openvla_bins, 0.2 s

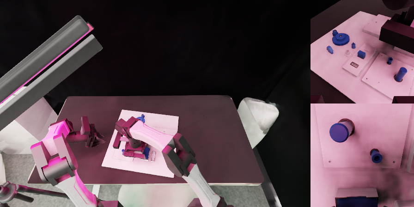R -51 259 883, 4 64 77, 15 -76 63, 74. L -289 198 893, 81 4 58, 40 69 -60, 28. Camera 882, -1 -65 -76

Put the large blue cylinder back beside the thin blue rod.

126 119 118 133 120 135 254 128 128 128 128 128 128 98
